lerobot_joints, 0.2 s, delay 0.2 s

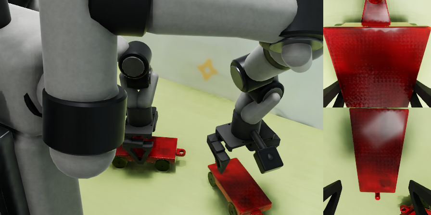R joints -76 42 -103 -88 -114 -41 11, 367 -214 96, 4 4 -100, -80 60 -1, 89. L joints -58 17 -89 -82 -117 -57 -3, 356 26 33, 2 -4 -100, 91 42 0, 75. Camera -364 -460 792, 69 42 -59, 52 -86 0
{"right_j1.pos": -75.7, "right_j2.pos": 42.1, "right_j3.pos": -102.7, "right_j4.pos": -87.8, "right_j5.pos": -114.1, "right_j6.pos": -41.3, "right_j7.pos": 10.7, "right_grip.pos": 99, "left_j1.pos": -58.0, "left_j2.pos": 16.8, "left_j3.pos": -89.2, "left_j4.pos": -82.0, "left_j5.pos": -116.9, "left_j6.pos": -57.1, "left_j7.pos": -2.9, "left_grip.pos": 84}

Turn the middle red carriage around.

{"right_j1.pos": -75.7, "right_j2.pos": 42.1, "right_j3.pos": -102.7, "right_j4.pos": -87.8, "right_j5.pos": -114.1, "right_j6.pos": -41.3, "right_j7.pos": 10.7, "right_grip.pos": 99, "left_j1.pos": -58.1, "left_j2.pos": 16.9, "left_j3.pos": -89.2, "left_j4.pos": -82.0, "left_j5.pos": -116.6, "left_j6.pos": -56.5, "left_j7.pos": -2.9, "left_grip.pos": 77}
